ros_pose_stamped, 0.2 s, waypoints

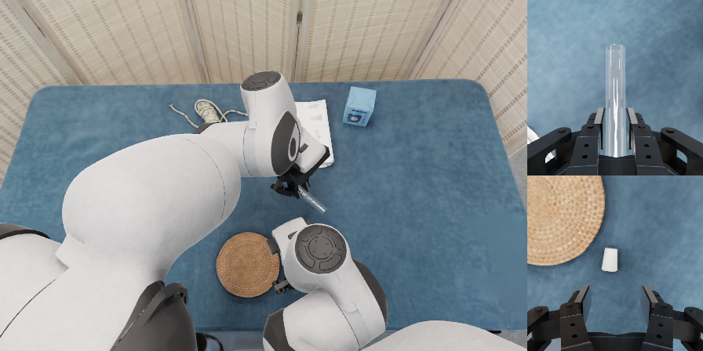R 319 -61 80, 0 -1 -100, 49 -87 1, 46. L 524 -55 102, -22 -29 -93, -76 65 -2, 19. Camera 218 8 871, 40 3 -92, 6 -100 -1
right_pose: {position: {x: 0.3193, y: -0.0613, z: 0.0798}, orientation: {x: 0.967, y: 0.254, z: 0.001, w: 0.006}}
right_gripper: {position: 0.0462}
left_pose: {position: {x: 0.5236, y: -0.0555, z: 0.1018}, orientation: {x: 0.411, y: -0.893, z: 0.087, w: 0.162}}
left_gripper: {position: 0.0187}

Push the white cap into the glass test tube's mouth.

right_pose: {position: {x: 0.3258, y: -0.0501, z: 0.0722}, orientation: {x: 0.969, y: 0.248, z: -0.002, w: 0.001}}
left_pose: {position: {x: 0.5315, y: -0.0557, z: 0.1004}, orientation: {x: 0.416, y: -0.892, z: 0.074, w: 0.159}}
left_gripper: {position: 0.0003}
